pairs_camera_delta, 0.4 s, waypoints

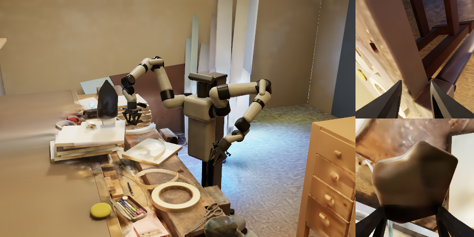R -273 24 2063, -3 95 30, 79 21 -57, 55. L 174 222 1769, -60 80 1, 79 59 16, 34. Base. Camera 913, 0 -94 -34

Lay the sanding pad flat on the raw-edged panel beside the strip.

R: position x=+44 y=+30 z=-55 rotation rx=+0.4 ry=-4.3 rz=-2.2 grip=-41 | L: position x=+0 y=+0 z=+0 rotation rx=+0.0 ry=+0.0 rz=-0.1 grip=-1 | base forward=+0 left=+0 turn_left=+0.0
